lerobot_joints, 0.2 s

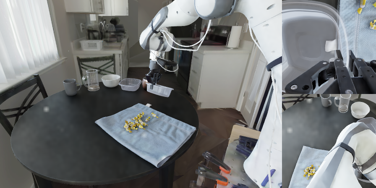R joints 1 34 -30 -99 32 121 -33, 603 -235 137, 1 18 -98, 16 97 18, 15. Camera 133 572 507, 52 -75 -41, -82 -57 0
{"j1.pos": 1.5, "j2.pos": 33.8, "j3.pos": -30.2, "j4.pos": -98.9, "j5.pos": 31.6, "j6.pos": 120.8, "j7.pos": -33.2, "grip.pos": 17}

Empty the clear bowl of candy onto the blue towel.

{"j1.pos": 6.1, "j2.pos": 37.3, "j3.pos": -33.7, "j4.pos": -99.9, "j5.pos": 25.2, "j6.pos": 129.4, "j7.pos": -28.3, "grip.pos": 1}
